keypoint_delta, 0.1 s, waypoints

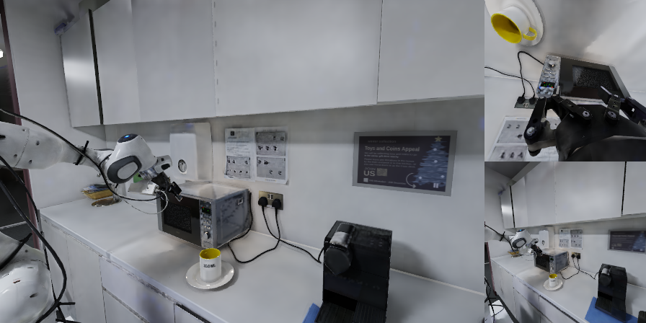R -315 292 986, 27 82 51, -90 2 44, 88. Camera 574, 0 13 99, 100 2 0

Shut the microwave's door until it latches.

R495505492495503503493498499
